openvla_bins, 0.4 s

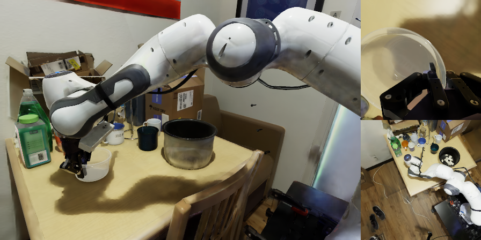R -339 184 671, -5 89 45, -20 44 -88, 8. Camera 456, 6 -94 -33

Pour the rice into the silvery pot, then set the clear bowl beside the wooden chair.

128 128 128 128 128 129 136
